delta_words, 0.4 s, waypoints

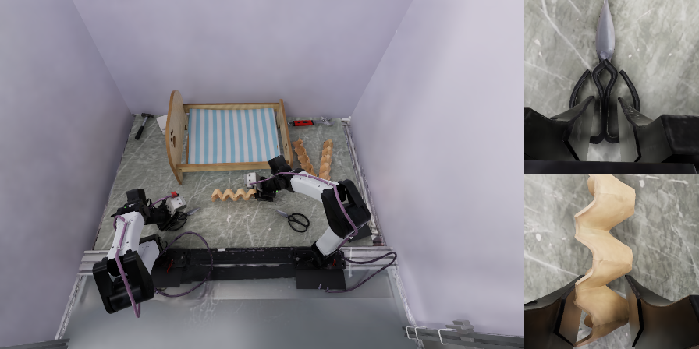R 42 929 451, -69 72 3, -11 -15 98, 42. L -287 952 341, 57 73 37, 55 0 -84, 26. Camera 974, 5 86 51, 100 -6 0

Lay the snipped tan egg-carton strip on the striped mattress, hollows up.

R right 2 up 24 near 26 tipnear 21 ccw 1 close 3 L right 36 up 49 tipaway 7 cw 5 tipright 1 open 53
